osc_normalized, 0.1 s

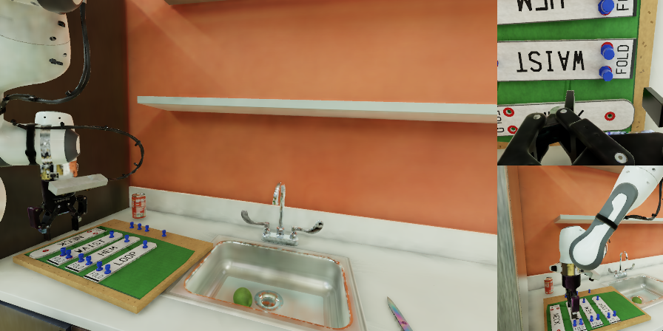R 407 332 198, 1 1 -100, -100 10 -1, 67. Camera -78 -368 532, 95 28 -16, 29 -96 5

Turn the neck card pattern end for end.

[0.018, 0.015, 0.000, -0.003, -0.004, 0.114, -0.60]
